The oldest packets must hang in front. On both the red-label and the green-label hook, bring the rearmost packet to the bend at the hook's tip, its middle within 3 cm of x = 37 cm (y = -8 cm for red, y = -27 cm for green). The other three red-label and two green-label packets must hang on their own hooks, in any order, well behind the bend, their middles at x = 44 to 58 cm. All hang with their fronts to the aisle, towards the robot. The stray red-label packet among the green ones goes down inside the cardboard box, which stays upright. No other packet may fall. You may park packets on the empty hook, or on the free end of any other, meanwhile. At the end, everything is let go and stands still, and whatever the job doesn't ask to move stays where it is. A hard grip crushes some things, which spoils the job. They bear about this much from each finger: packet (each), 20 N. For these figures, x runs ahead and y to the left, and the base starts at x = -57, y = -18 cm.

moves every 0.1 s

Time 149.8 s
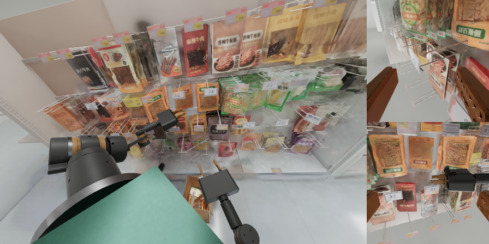C539 R507638339474495597403501474072e527633192 L483607411591490540460500592042e364619327 E549543

hold
hold
L501502504e502500503
L505506514e508503511
L511511527e517507522
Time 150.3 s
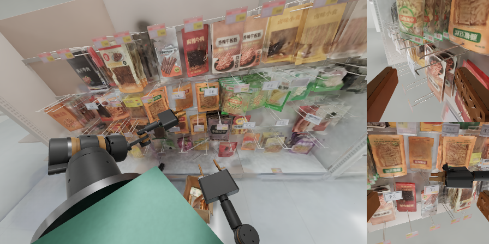C539 R507638339474495597403501474072e527633192 L484610416591491540460500591042e367620330 E549543

L516513538500501499500e525508531
L520513547e531507539
L520512555e535503543
L520507557e536498545
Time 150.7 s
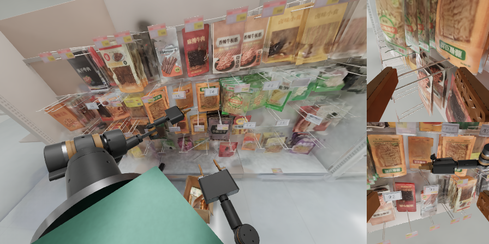C539 R509642338474495596403501474072e530636191 L494620435591491540460501592042e381626345 E549543

L519501557e537493545
L517494555e536488543
L513489551e531485539
L508487543501499501500e526484532
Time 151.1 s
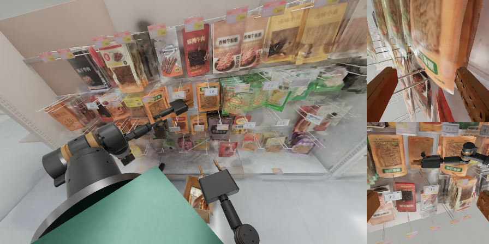C539 R509642338474495596403501474072e530636191 L500619455591490539461501592042e394622360 E549543

L504488533e518487522
L503491519e511491514
L501495508e504497505
L500499502
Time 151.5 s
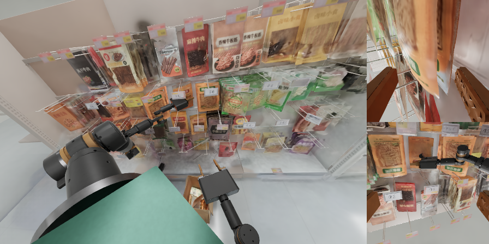C539 R507638339474495597403501474072e527633192 L499612466591491540460500592042e398614368 E549543

hold
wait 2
L506499502
L512498503
L514497504
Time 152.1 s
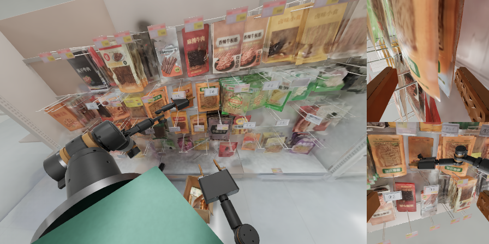C539 R509642338474495596403501474072e530636191 L503615465591491540460500592042e401617368 E549543

L513498504
L512498503
L513498504
L513498505
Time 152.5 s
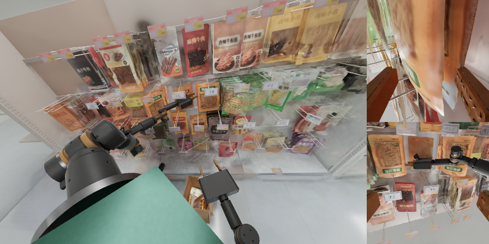C539 R509642338474495596403501474072e530636191 L509614467591491540460500592042e406617370 E549543

L513497506
L512497505
L511498505
L508499503
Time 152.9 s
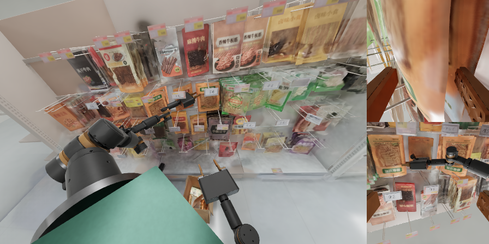C539 R509642338474495596403501474072e530636191 L514614470591491540460500592042e410616372 E549543

L505499497501500499494
L502499492501500500494
L501500494
L502501494500501500495
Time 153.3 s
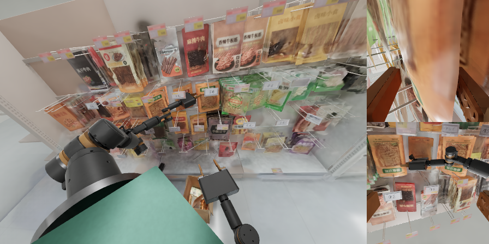C539 R509642338474495596403501474072e530636191 L515614467591490539460499592036e410617371 E549543

L503500494
L502500494
L502500494500500500495
L503500495500500500495
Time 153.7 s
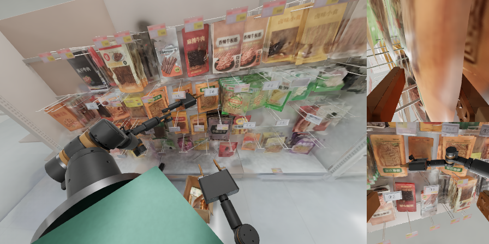C539 R509642338474495596403501474072e530636191 L516614465591490539461499592030e409618370 E549543

L503500496
L502501496
L501501497
L501500498500501500493
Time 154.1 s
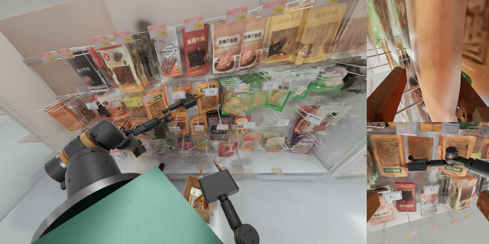C539 R509642338474495596403501474072e530636191 L517614463592490539461499592027e409619370 E549543

L502500498500501500493
L502499498
L502500497
L502500498
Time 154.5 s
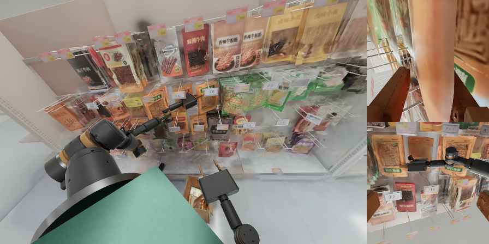C539 R509642338474495596403501474072e530636191 L517613462592490539461499592023e409619369 E549543

L502500498
L502500498
L502500499500501500491
L502500499500501500491
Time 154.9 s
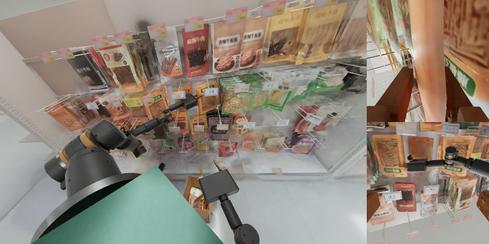C539 R509642338474495596403501474072e530636191 L518614462592490538461499592018e409619369 E549543

L502500498500500500495
L502500498
L502500498
L502500499
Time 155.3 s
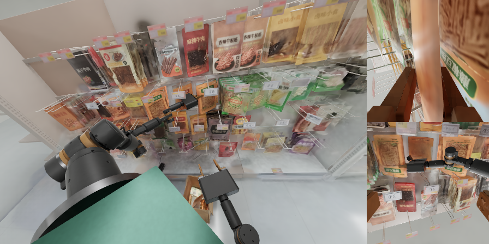C539 R509642338474495596403501474072e530636191 L519613461592490538462499592014e409619369 E549543

L502500499
L502500499
L501500499500501500491
L500500499500501500491
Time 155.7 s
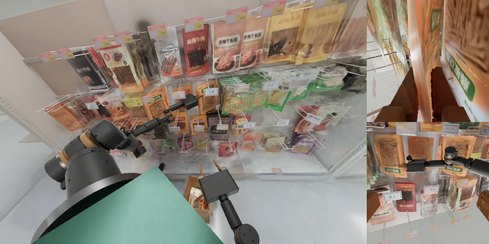C539 R509642338474495596403501474072e530636191 L520614460592490537462499593006e410619369 E549543

hold
hold
hold
hold
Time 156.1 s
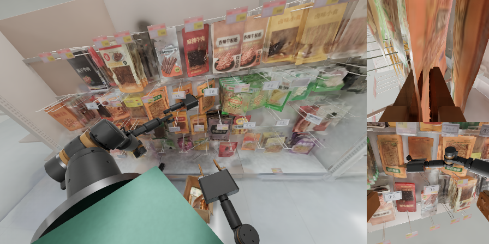C539 R509642338474495596403501474072e530636191 L520614460592490537463499593004e410619369 E549543

L500500500500500500507
hold
hold
hold
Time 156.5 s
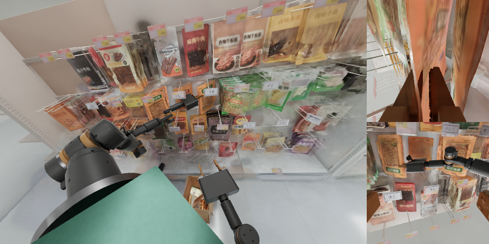C539 R509642338474495596403501474072e530636191 L520614460592490537463499593004e409619369 E549543

hold
hold
L499498494500502500500
L498497489500504500500
L497498487500505500500
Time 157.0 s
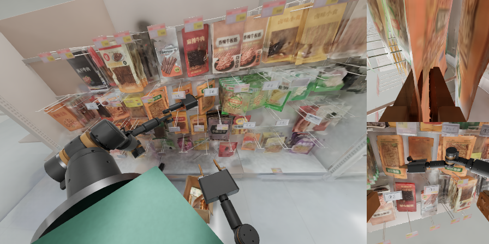C539 R507638339474495597403501474072e527633192 L517609459593490535465499594004e406615371 E549543

L496498487499505500500
L497498487499504501500
L498498487499504501500
L498499487499504500500
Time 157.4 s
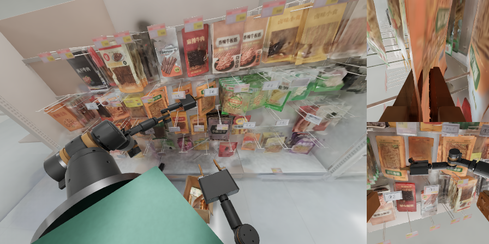C539 R507638339474495597403501474072e527633192 L516608453596491527473501596004e401613371 E549543

L497499486498505500500
L498499486498505500500
L498499488499503501500
L498498488496503501500
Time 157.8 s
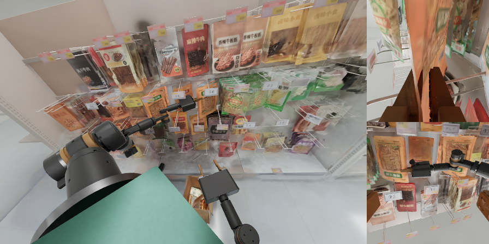C539 R507638339474495597403501474072e527633192 L515607446597492521479504598004e397611371 E549543

L498498487493504500500
L499499487493503500500
L499498488494503501500
L498498487494503501500
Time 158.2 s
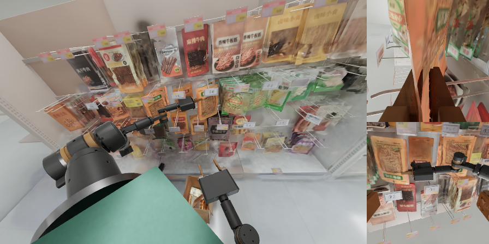C539 R507638339475495597403501475072e527633192 L515606441598494517484514598004e392609371 E549543

L498498486493503500500
L499498486493503500500
L499498488494503500500
L498498488494503500500
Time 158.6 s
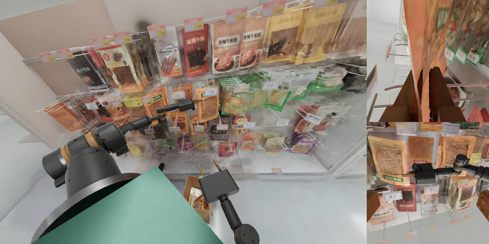C539 R507638339475495597403501475072e527633192 L514605435599496513488524596004e388606371 E549543

L498498487493502500500
L499498486493502500500
L499497486493502500500
L499498487496502500500
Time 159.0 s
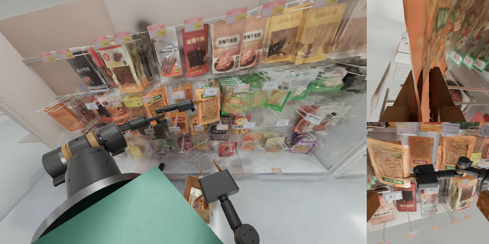C539 R507638339475495597403501475072e527633192 L514604430599496510491533594004e385604370 E549543

L499499486498503500500
L499499487498503499500
L499499486498502499500
L499499487498502499500
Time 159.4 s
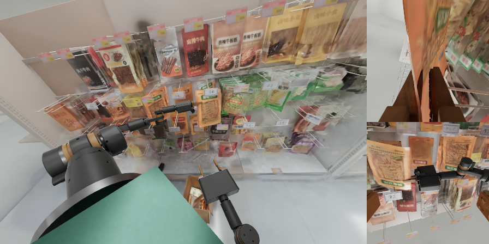C539 R507638339475495597403501475072e527633192 L513603423600496506496536593004e382604369 E549543

L498497488
L499495488500502499500
L500497492
L499498495500502499500
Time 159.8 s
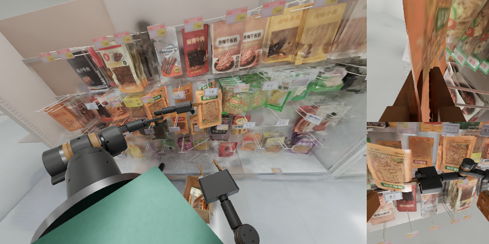C539 R507638339475495597403501475072e527633192 L513602420600495504498537593004e381604368 E549543

L498497493500504499500
L499499493500506498500
L499500493500506497500
L499503496500504498500
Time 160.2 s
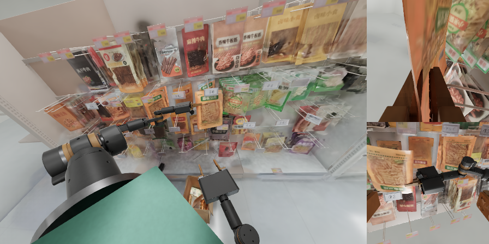C539 R507638339475495597403501475072e527633192 L512601416600491496507537593004e382604369 E549543

L500507498
L500508499500502500500
L500509499
L500509499500501499500
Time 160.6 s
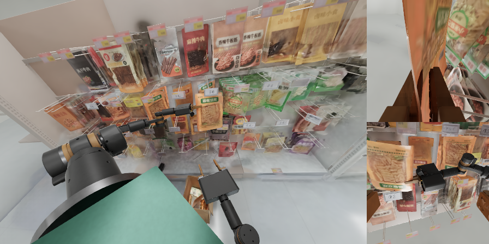C539 R507638339475495597403501475072e527633192 L512605416599491494509537592004e383604369 E549543

L500508498
L500508499
L500507499
L500506499
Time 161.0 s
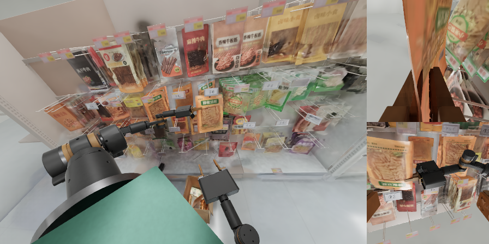C539 R507638339475495597403501475072e527633192 L512608415599490493511537592004e384607368 E549543

L501505499
L501505499
L500505499
L500504499
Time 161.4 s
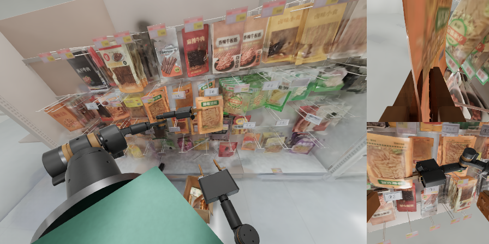C539 R507638339475495597403501475072e527633192 L512610415599490493511537592004e384608367 E549543

L500503499
L500503499
L500503499
L500503500
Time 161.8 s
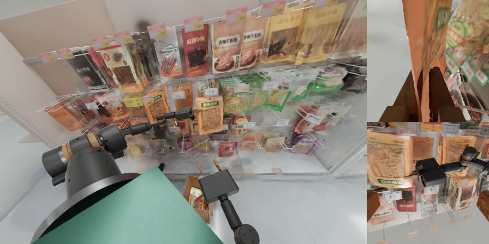C539 R507638339475495597403501475072e527633192 L512611415599490493511537592004e385608367 E549543

L500502500500501500500
L500502499
L501502500
L501502500
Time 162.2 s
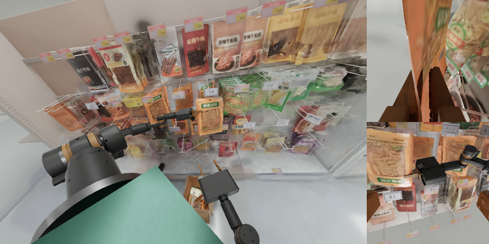C539 R507638339475495597403501475072e527633192 L512612414599490492511537592004e385609367 E549543

L500502500
L500502499
L500502499
L500503500
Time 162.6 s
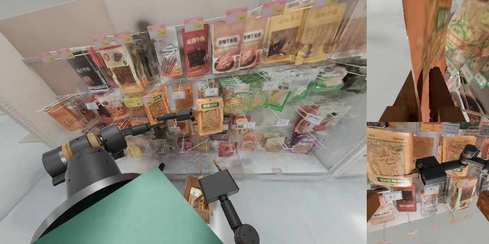C539 R507638339475495597403501475072e527633192 L512613414599490492511537592004e385609367 E549543

L500503500
hold
hold
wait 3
L496502501e499500499
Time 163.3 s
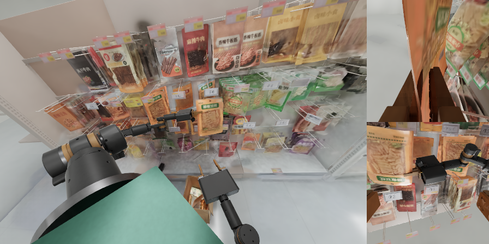C539 R507638339475495597403501475072e527633192 L512614414599490492511537592004e385609366 E549543

L483507505e494501495
L465513509499500500500e488501490
L449517511498499500500e481500486
L434519511e476498482
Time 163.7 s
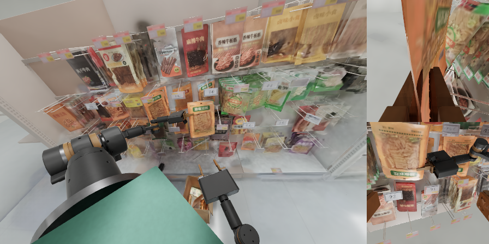C539 R507638339475495597403501475072e527633192 L498618417599489492512538592004e381610363 E549543

L422520509498498501500e473496479
L414515506e471494477
L409510500e471491477
L406503494e470488476
